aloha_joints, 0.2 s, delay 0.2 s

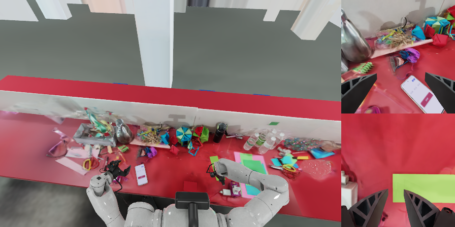R joints -10 -31 -29 -100 1 37 53, 352 -310 47, 3 -17 -99, 99 15 0, 26. L joints 104 -72 -141 -113 15 36 -82, 360 421 225, 76 -29 -58, -38 -92 -3, 90. Camera -61 77 1279, 66 2 -75, 4 -100 1
[1.811, -1.257, -2.467, -1.970, 0.264, 0.624, -1.426, 1.00, -0.179, -0.541, -0.512, -1.750, 0.026, 0.644, 0.924, 0.29]

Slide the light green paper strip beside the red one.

[1.811, -1.257, -2.467, -1.970, 0.264, 0.624, -1.426, 1.00, -0.188, -0.540, -0.516, -1.748, 0.026, 0.651, 0.914, 0.30]
